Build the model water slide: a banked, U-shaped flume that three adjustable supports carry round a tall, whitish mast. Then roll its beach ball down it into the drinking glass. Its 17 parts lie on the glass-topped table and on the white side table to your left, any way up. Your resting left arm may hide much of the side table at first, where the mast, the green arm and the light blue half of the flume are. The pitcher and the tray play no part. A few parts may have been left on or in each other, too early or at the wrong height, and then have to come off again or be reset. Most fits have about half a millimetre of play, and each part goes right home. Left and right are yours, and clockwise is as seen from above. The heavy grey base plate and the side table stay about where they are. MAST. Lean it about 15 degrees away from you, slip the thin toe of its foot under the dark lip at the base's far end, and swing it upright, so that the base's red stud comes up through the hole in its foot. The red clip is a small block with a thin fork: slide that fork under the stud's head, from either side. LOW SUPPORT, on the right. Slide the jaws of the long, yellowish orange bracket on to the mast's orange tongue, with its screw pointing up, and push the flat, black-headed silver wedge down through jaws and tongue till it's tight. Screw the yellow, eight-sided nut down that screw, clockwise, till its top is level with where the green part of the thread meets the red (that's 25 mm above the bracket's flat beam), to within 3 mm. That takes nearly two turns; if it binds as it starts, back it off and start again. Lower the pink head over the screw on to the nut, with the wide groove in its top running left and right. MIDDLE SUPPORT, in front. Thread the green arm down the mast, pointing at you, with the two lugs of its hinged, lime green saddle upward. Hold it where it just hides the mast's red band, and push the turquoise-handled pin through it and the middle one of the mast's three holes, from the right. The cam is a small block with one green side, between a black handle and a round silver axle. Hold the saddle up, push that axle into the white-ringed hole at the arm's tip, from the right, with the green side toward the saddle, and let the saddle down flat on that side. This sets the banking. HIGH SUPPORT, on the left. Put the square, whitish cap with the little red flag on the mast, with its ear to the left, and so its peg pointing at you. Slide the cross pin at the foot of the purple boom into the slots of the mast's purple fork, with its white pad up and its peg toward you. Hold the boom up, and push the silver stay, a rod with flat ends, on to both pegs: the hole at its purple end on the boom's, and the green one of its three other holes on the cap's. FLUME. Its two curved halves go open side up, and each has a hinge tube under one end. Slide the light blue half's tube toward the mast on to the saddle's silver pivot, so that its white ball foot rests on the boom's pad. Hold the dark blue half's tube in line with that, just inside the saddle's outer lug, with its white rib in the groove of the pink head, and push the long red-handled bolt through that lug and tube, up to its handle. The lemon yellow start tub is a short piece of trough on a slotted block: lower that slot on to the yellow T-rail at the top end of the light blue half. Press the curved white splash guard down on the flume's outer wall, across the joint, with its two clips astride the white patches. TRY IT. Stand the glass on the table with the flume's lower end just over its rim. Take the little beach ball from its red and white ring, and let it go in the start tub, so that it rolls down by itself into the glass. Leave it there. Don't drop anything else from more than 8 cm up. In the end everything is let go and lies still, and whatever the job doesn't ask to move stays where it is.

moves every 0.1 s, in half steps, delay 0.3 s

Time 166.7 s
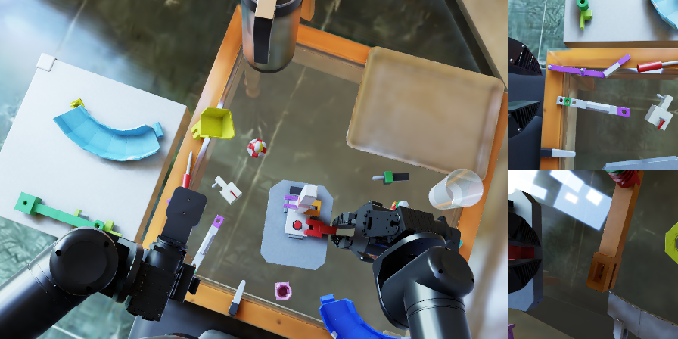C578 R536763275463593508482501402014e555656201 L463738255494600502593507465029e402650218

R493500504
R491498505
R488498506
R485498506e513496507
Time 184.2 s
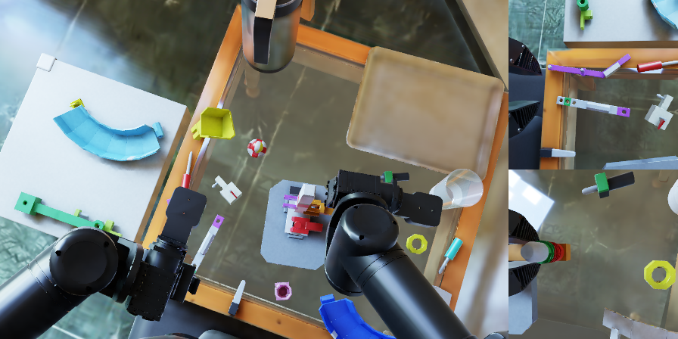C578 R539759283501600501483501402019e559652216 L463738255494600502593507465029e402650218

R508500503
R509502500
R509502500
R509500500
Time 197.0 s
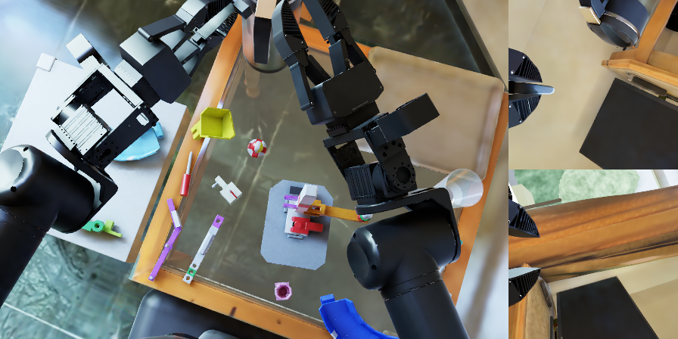C578 R509652335453475584582523553034e559655203 L490663342571499570471408528013e406653224

R483534484502490479500e490502494
R488528486501492484500e491502496
R494516492500496491500e494502496
R497504499e496502500
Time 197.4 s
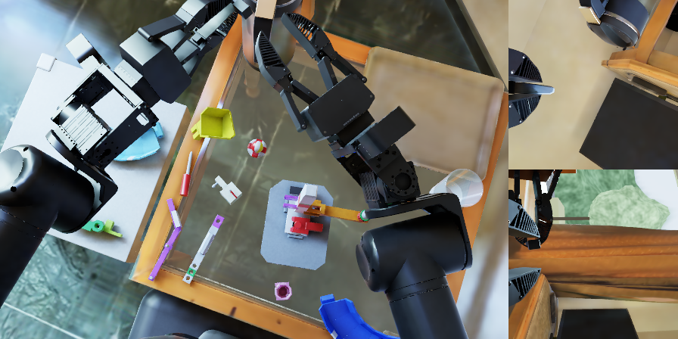C578 R503659330438483577578500562034e557655201 L490663342571499570471408528013e406653224

R496498502
R496498502
R496498502
R496496502
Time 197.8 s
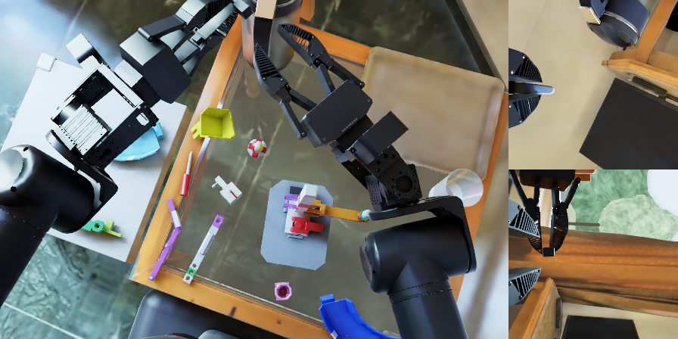C578 R502663328435487575576495565034e557656200 L490663342571499570471408528013e406653224

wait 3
R489498513500498500495
R479496524503498501495
R477494525
R485500514e525490527
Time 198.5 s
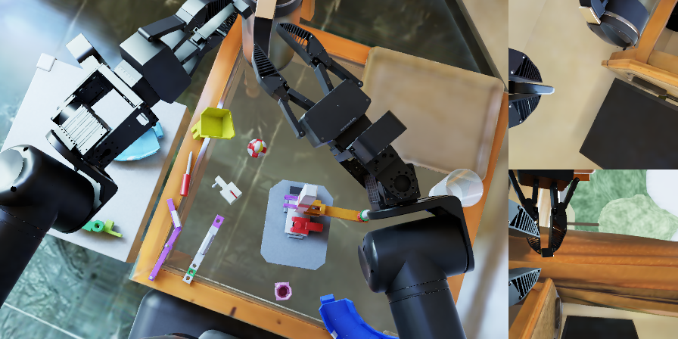C578 R502662329435487575576495565033e556656201 L490663342571499570471408528013e406653224

R489498513e536488526
R491506509
R489504510
R496504506
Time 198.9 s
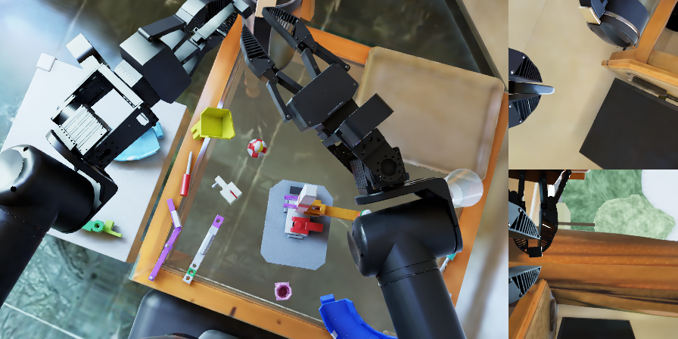C578 R498660333435485575576495565029e556655207 L490663342571499570471408528013e406653224

R492498506e517492516
R491500509e522490520
R493504508
R496506506
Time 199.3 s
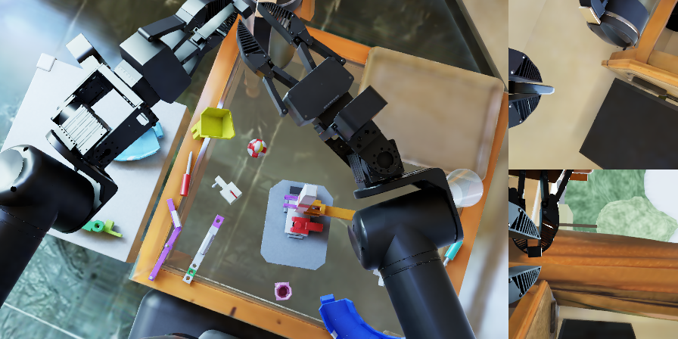C578 R496660335435485575576495565029e558654210 L490663342571499570471408528013e406653224

R500504504499500498471
R498502501500500500471e510496506
R500502500500500500481
R504504498499500498488
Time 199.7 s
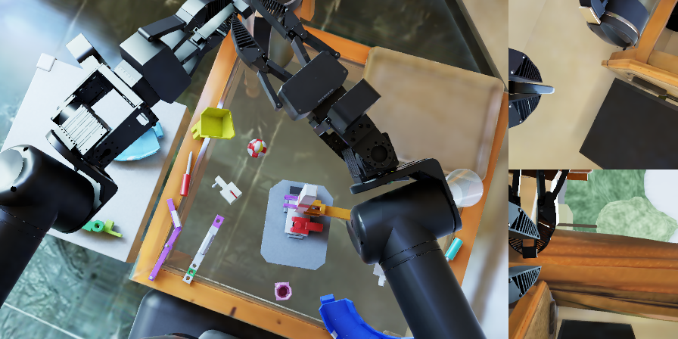C578 R495660337435486574576494565025e560653213 L490663342571499570471408528013e406653224

R504504498499500498488
R504504498500500500488
R504504498
hold
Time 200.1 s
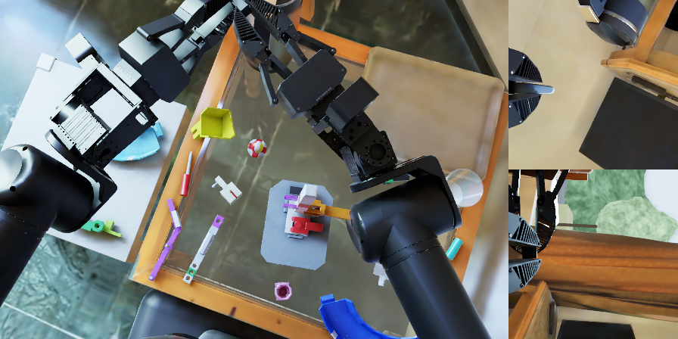C578 R494660337435486574576494565013e561652214 L490663342571499570471408527013e406653224

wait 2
L500500500500500500517
L500500500500498500517
L500500500500498500514
L498500501500500500506
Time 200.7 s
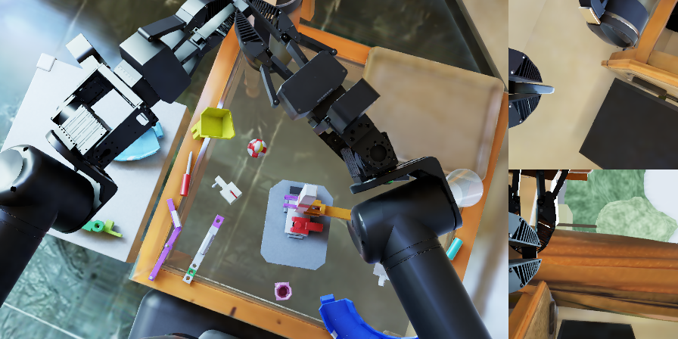C578 R495660337435485574576494565013e561652214 L490663342571499570471408528014e406653224

hold
hold
hold
hold
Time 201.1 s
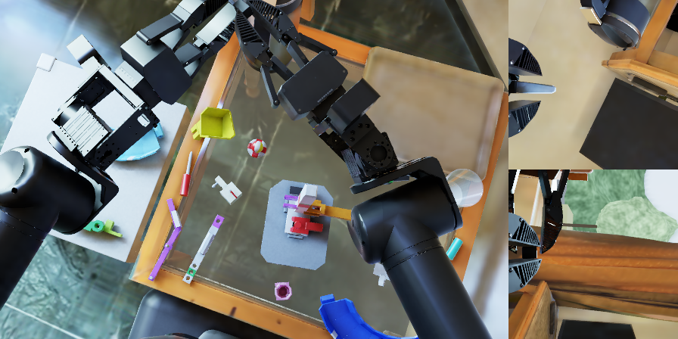C578 R495661337435486574576494565013e561652214 L491663341571499570471408528028e406653224

L486500489
L477500478
L476502474
L487502484
L489502488
L488500486
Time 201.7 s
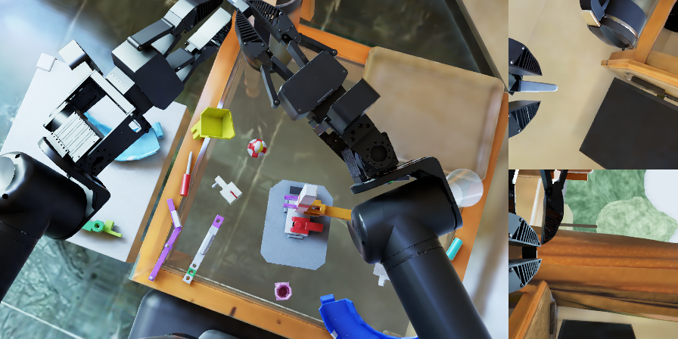C578 R495661337435486574576494565013e561652214 L487663339571499571471408527029e404652222

L488500486
L491500487
L491500487
L489500488
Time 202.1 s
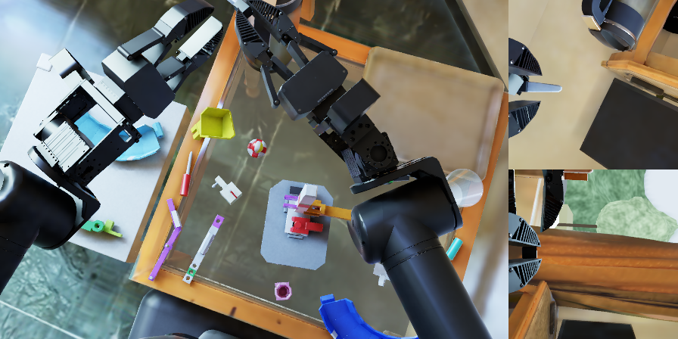C578 R495661337435486574576494565013e561652214 L485663336571499571471408527029e401650219

L490500489
L495500494
hold
hold
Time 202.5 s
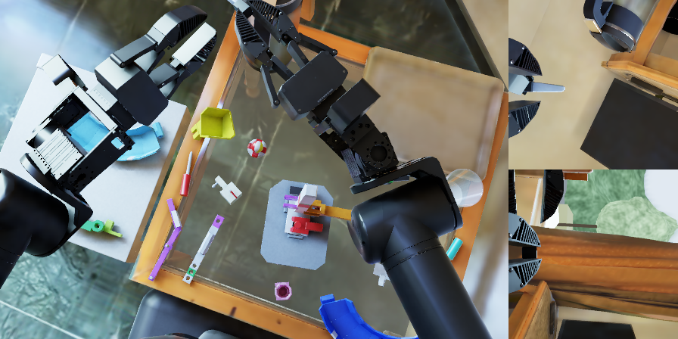C578 R495661337435486574576494565013e561652214 L483663334571499571471408527029e400649217

hold
R500500500501498497490e500500500
R504504500503496492490e498500501
R510514502504492482490e496500502
R515528499505488475490e493500504
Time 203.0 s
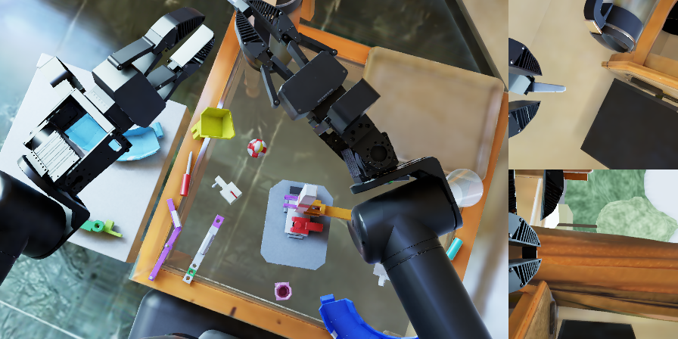C578 R495661337434486574575494566013e561652214 L482663334571499570471408527029e399649216

R523542497505486470490e488502504
R535562493501486463490e487502505
R548582489493484461490e487502502
R561602480485482458490e487502505
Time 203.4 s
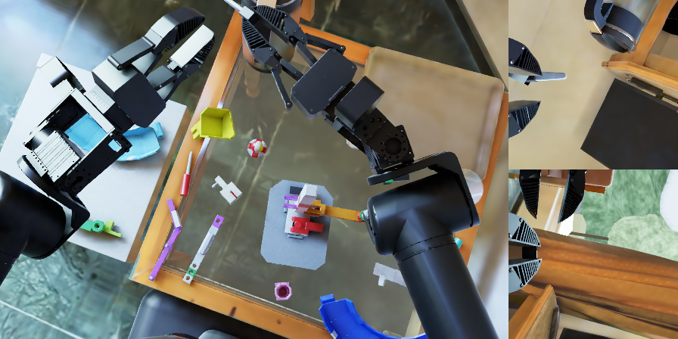C578 R497666336427494568568480571013e561652214 L482663334571499570471408528029e399649216

R573620467478484457490e486502503
R583630451470484459490e487502500
R586634431462484466490e487502500
R586626418458488470490e487504500
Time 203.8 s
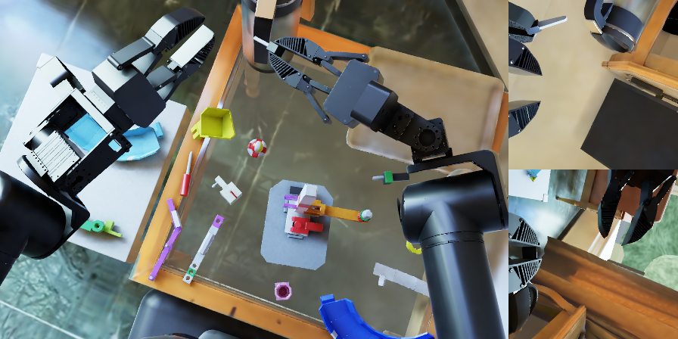C578 R508685331420523556547466581013e559652215 L482663334571499570471408528029e399649216

R578618403455488474490e485504497
R569600397454488481490e487502500
R555578402458492488490e488502499
R540558412464494491490e489502497
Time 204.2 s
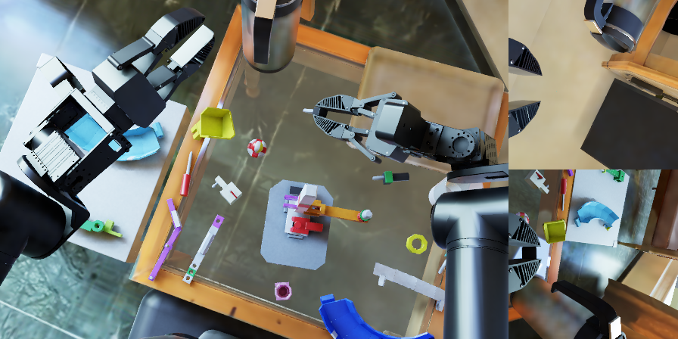C578 R526713315426558534528481594013e557653215 L482663334571499570471408528029e399649216

R524542429473494496490e492502497
R510522459484498499490e494500501
R499508485494500501490e496500500
R492502497
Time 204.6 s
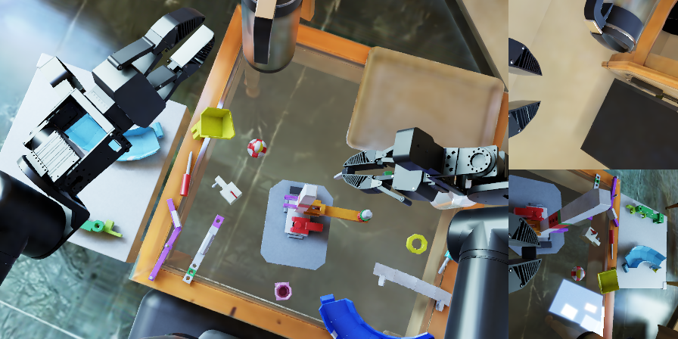C578 R538729295431572510520506598013e555653215 L482663334571499570471408528029e399649216

R493500499
R494500501
R494500501
R494500501
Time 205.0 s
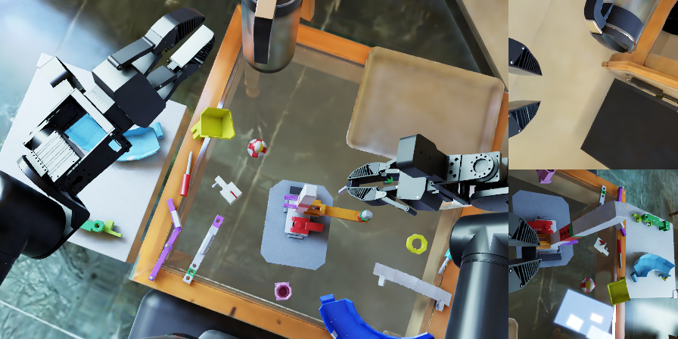C578 R539731291431572506520511597013e555653214 L482663334571499570471408528029e399649216

R494498501
R496500500
hold
hold
R477506487504498491490
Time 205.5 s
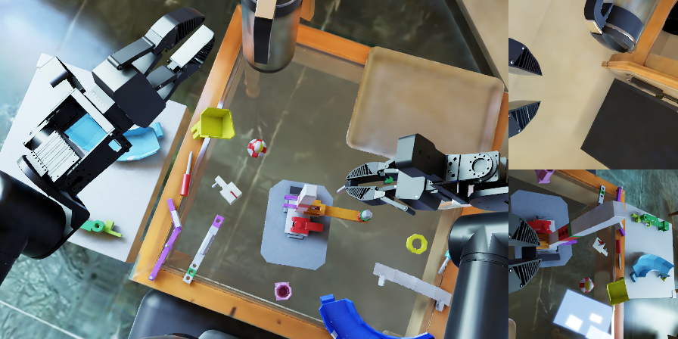C578 R539731292431572506520511597013e554654214 L482663334571499570471408528029e399649216

R459510478507498483490
R459508476507498487490
R471506483508500489490e501508450
R479510486506500490490e516504453
R482514478503496489490
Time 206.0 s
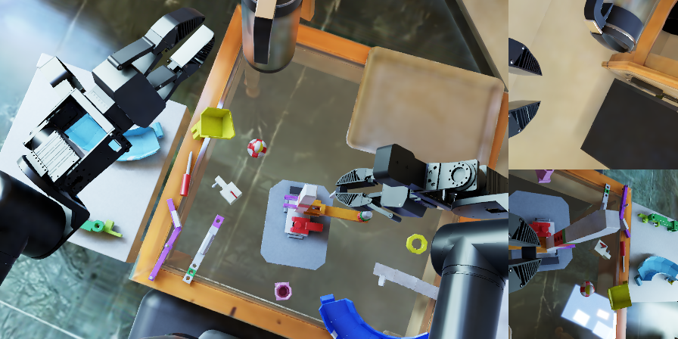C578 R533732289436577508520506598013e550656208 L482663334571499570471408528029e399649216

R487510484503498492490
R492506488504500494490
R495508496e530498484
R496512497e542496494
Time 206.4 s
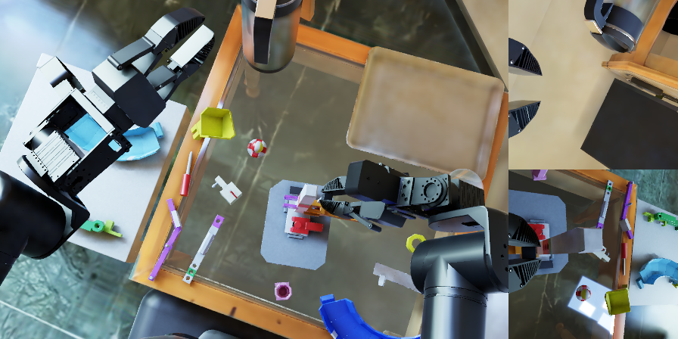C578 R528734286441580511520501598013e550657200 L482663334571499570471408528029e399649216

R510518493499496494490
R503516496
R505514497
R508508498e530494501
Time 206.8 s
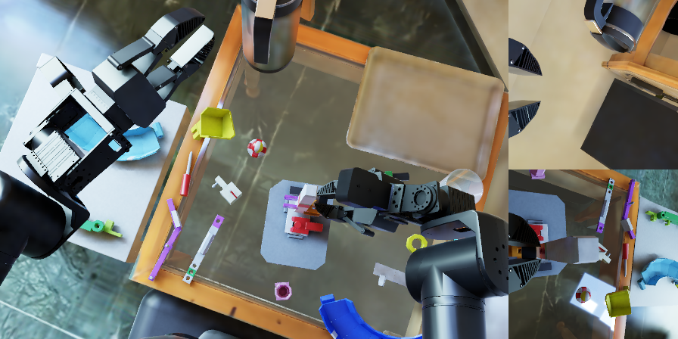C578 R526736286442581512520499598013e553656198 L482663334571499570471408528029e399649216

R509502500e529496499
R512502496
R506500499
R508502498
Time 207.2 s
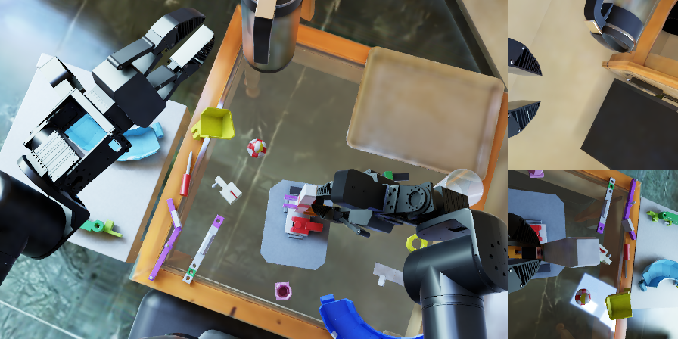C578 R526738285443581512520499598013e555656198 L482663334571499570471408528029e399649216

R505502497
R505502497
hold
hold
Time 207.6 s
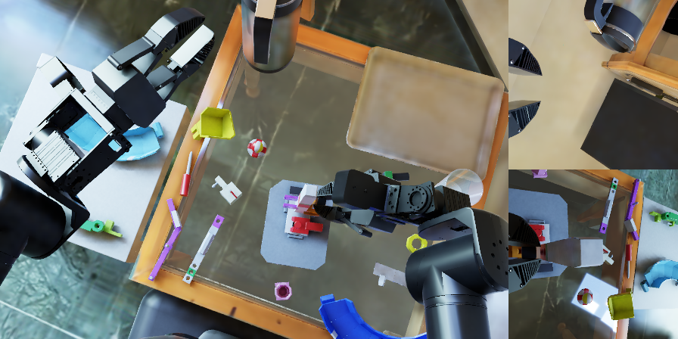C578 R526738285443582512519499598013e556656198 L482663334571499570471408528029e399649216

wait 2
R500504500
R500510500501502502490
R500510500
R500510500501500502490e527494504
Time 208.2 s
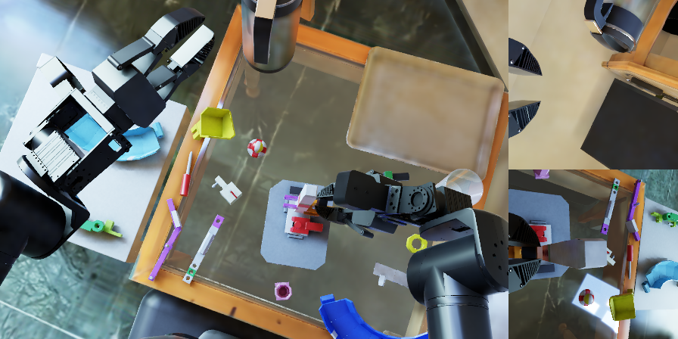C578 R527738285444582512519499598013e557656198 L482663334571499570471408528029e399649216

R500506504e532492506
R505510497
R497508499
R500508500
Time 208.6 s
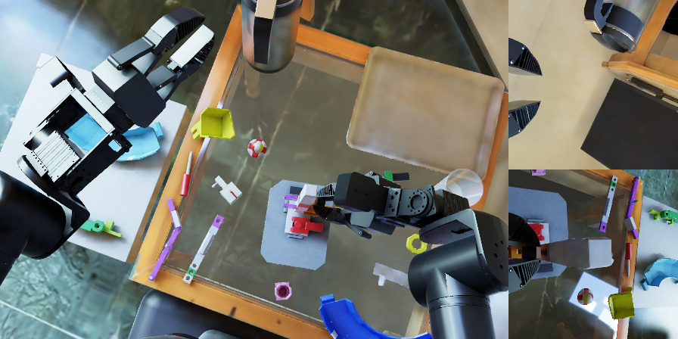C578 R527740285442581513520499598013e559655199 L482663334571499570471408528029e399649216

hold
Re513496503
R496498502e512496501
hold
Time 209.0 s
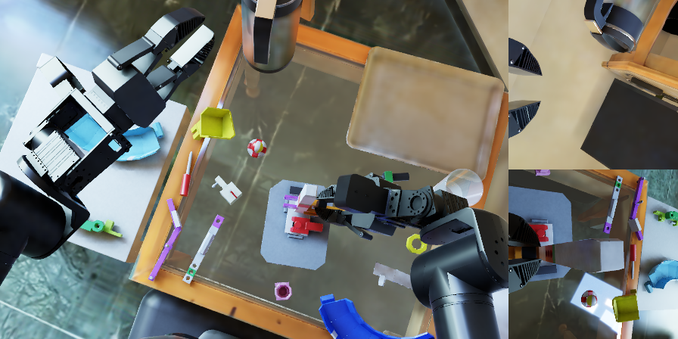C578 R527742285443581513520499598013e561655200 L482663334571499570471408528029e399649216

hold
hold
hold
R498502501
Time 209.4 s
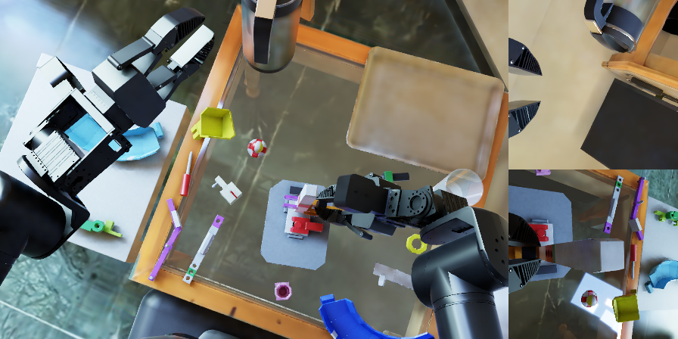C578 R527742285443581513520499598013e562654200 L482663334571499570471408527029e399649216

R501506502
R501508502
R499508503
R499506503e515494508
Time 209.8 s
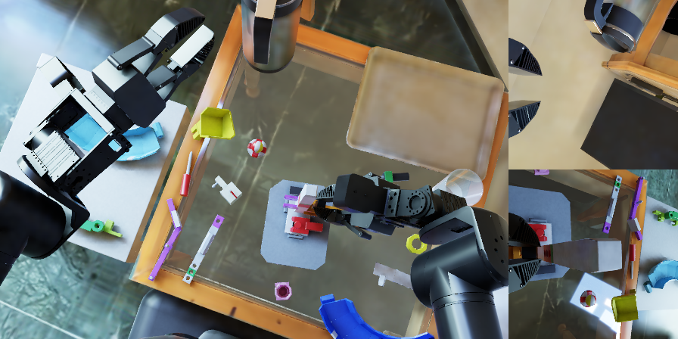C578 R527742285443581513520499598013e563654200 L482663334571499570471408527029e399649216

R497506504e517494507
R504506498
R501504497
R501502497
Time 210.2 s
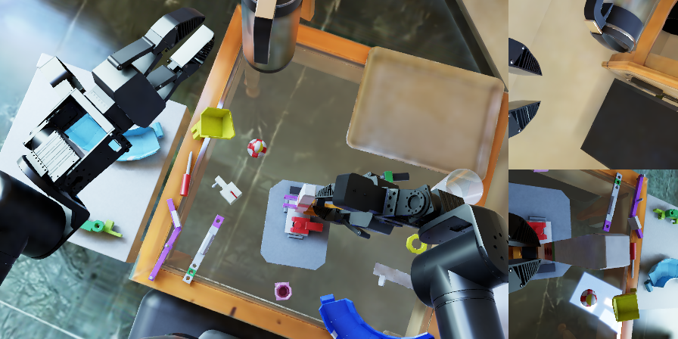C578 R527743286442581513520498598013e563654201 L482663334571499570471408527029e399649216

R503502496
R503502496
R503504496
R501502497
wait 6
R502498499500498500490
R503494501498496501490
R500494500
R499492503
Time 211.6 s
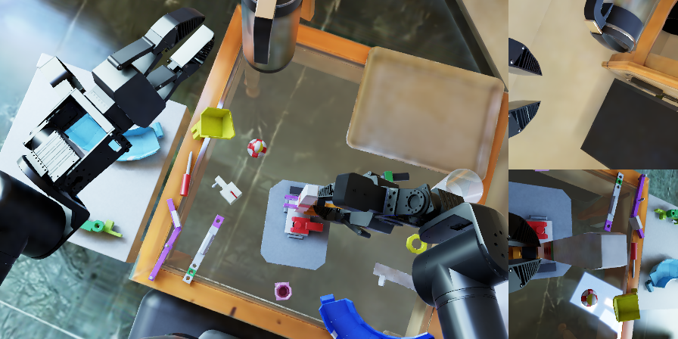C578 R527743286442581513520498598013e565654202 L482663334571499570471408527029e399649216

R499494503
R497496504e509496504
R497496504e509496504
R500494504
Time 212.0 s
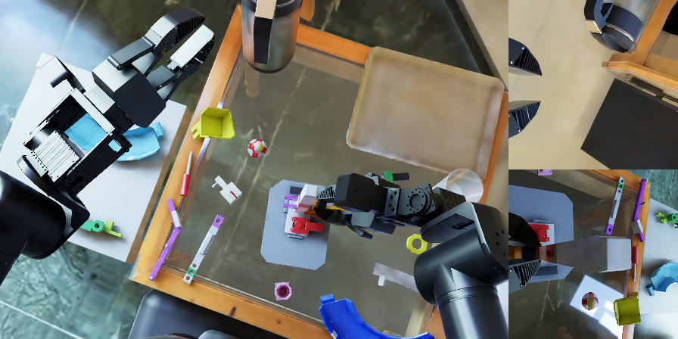C578 R527743285442581511518499598013e565653202 L482663334571499570471408527029e399649216

R498494505
R498496505
R498498505
R497498504
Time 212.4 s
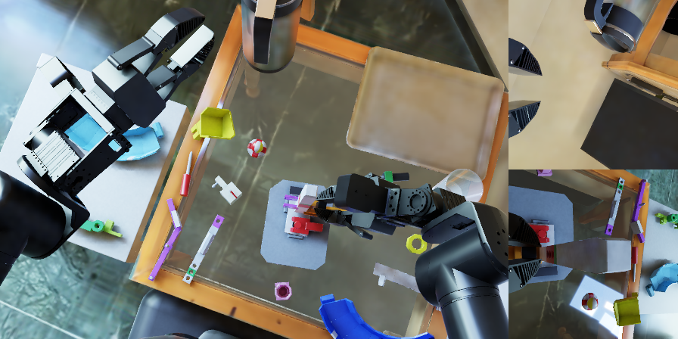C578 R527743285442581511518500598013e566653202 L482663334571499570471408527029e399649216

R497498504
hold
hold
hold
hold
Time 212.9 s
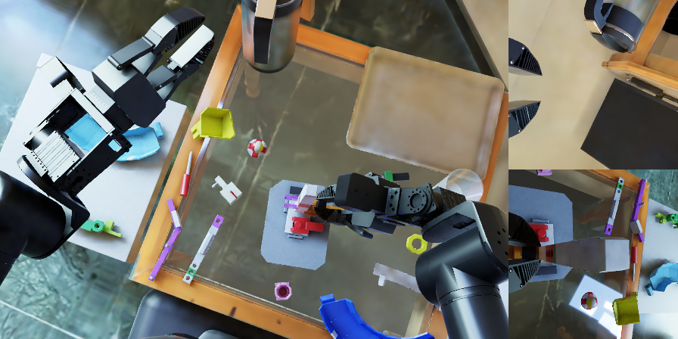C578 R527743285442581511518499598013e566653202 L482663334571499570471408527029e399649216

R500502500
R500506500
R500508500
R498508501
R494506501
R494506501
R496508500499502498490
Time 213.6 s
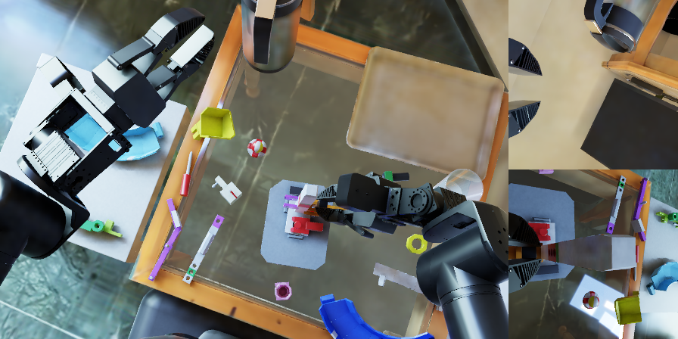C578 R528744285442581511518499598013e566653203 L482663334571499570471408527029e399649216

R496508502
R498506501e509496504
Re512496505
R504500498
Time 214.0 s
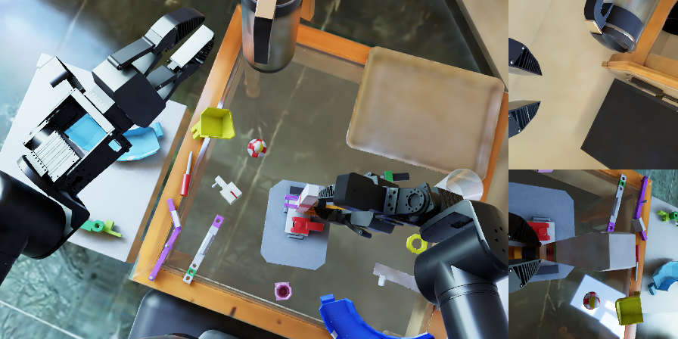C578 R527745285443581511519499598013e566653204 L482663334571499570471408527029e399649216

hold
hold
hold
hold
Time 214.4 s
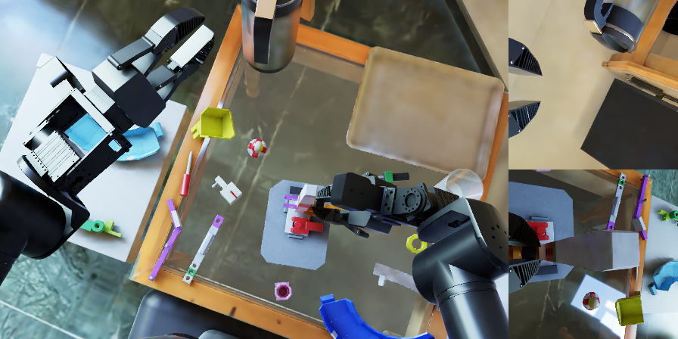C578 R526745286443581511519500598013e567652204 L482663334571499570471408527029e399649216

R502506499500498500490
R500512500500496500490
R500512500
R498510501
R498510501
R498510501
